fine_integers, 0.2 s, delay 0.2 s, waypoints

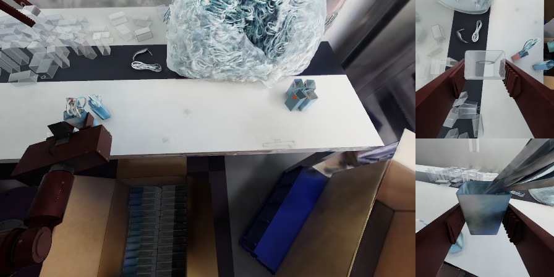R 527 -110 788, 40 86 -32, 91 -41 4, 41. L 603 176 903, 41 -29 -87, -58 -81 -1, 41. Camera 622 -505 1169, 28 30 -91, 73 -68 0
52713,-10998,78840,-17909,-11909,-13255,4072,60287,17571,90309,27521,-8906,7427,4083

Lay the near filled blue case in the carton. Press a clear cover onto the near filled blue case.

50802,-8539,81723,-18614,-11053,-13602,0,57450,12758,94896,24637,-13646,6652,0
